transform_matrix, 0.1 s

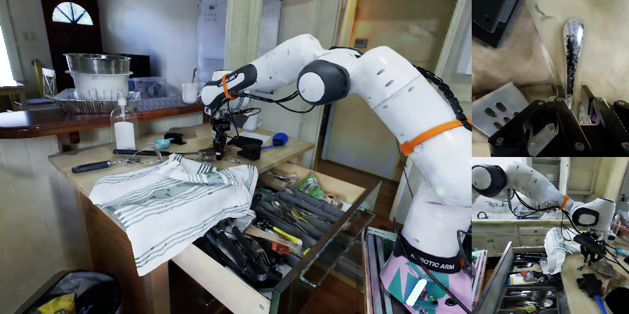R 684 -306 21, -2 1 -100, -18 98 1, 28. Camera 242 649 442, 34 -87 -37, -92 -38 6
matrix: -0.983 -0.182 -0.016 0.684 -0.182 0.983 0.009 -0.306 0.014 0.011 -1.000 0.021; gripper: 0.028

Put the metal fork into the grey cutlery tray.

matrix: -0.984 -0.179 0.003 0.683 -0.179 0.984 0.002 -0.307 -0.004 0.002 -1.000 0.012
